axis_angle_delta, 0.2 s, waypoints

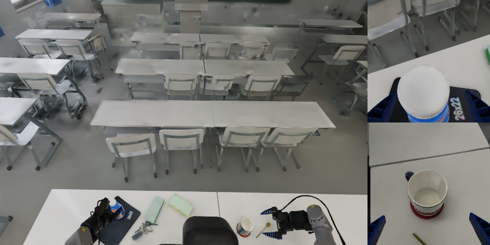R 278 -432 174, 12 70 -71, 99 -17 0, 100. L 366 458 170, 77 -29 -57, -35 -94 1, 80. Camera -65 54 1361, 69 -1 -72, 1 -100 2

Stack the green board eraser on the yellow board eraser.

right position: 0.0 0.0 0.0; rotation: -0.06 0.79 0.62 0.4; gripper: 10.0
left position: -6.8 -1.1 4.0; rotation: 0.97 0.24 0.08 0.8; gripper: 8.0
